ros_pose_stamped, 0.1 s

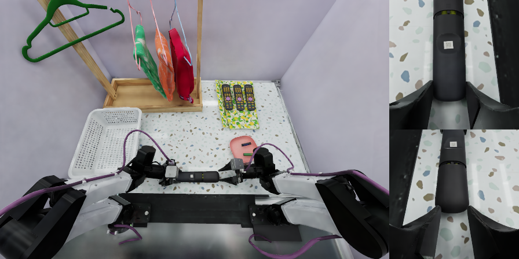R 154 -96 34, -2 96 -28, 100 3 0, 36. L 148 97 19, -2 -89 -45, -100 1 2, 46. Camera 29 26 703, 47 0 -88, 1 -100 0
right_pose: {position: {x: 0.1542, y: -0.0961, z: 0.0339}, orientation: {x: -0.558, y: -0.575, z: -0.419, w: 0.428}}
right_gripper: {position: 0.0362}
left_pose: {position: {x: 0.1482, y: 0.0971, z: 0.0194}, orientation: {x: 0.603, y: -0.601, z: 0.361, w: 0.381}}
left_gripper: {position: 0.0465}

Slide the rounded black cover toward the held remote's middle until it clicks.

right_pose: {position: {x: 0.1502, y: -0.0971, z: 0.0291}, orientation: {x: -0.568, y: -0.572, z: -0.415, w: 0.422}}
right_gripper: {position: 0.0364}
left_pose: {position: {x: 0.1483, y: 0.0971, z: 0.0194}, orientation: {x: 0.603, y: -0.601, z: 0.361, w: 0.381}}
left_gripper: {position: 0.0005}
